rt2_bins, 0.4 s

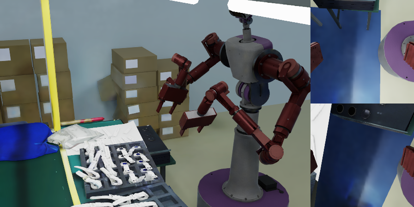R 477 -140 119, 39 -15 -91, -89 -31 -33, 92. L 454 155 114, 4 -56 -82, -100 -7 -1, 92. Base. Camera 1172 1636 861, -32 -88 -34, -94 34 0

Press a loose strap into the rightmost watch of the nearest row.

0 128 128 128 128 128 128 0 128 128 128 128 128 128 0 143 129 126
